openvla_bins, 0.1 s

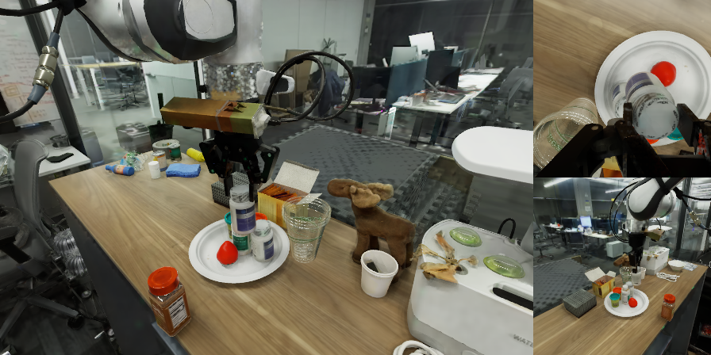R -45 26 489, 2 89 45, -93 -16 34, 39. Camera 423, -2 -89 -45

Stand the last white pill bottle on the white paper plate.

128 131 127 128 128 128 1
